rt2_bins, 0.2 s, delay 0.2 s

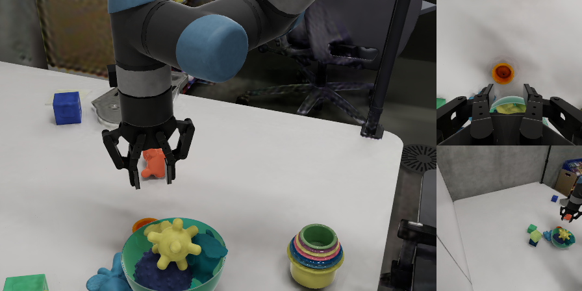R 595 -99 139, 0 0 -100, -82 -58 0, 41. Camera 261 519 656, 29 -78 -55, -94 -34 0

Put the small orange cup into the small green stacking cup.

0 128 128 122 128 128 128 39
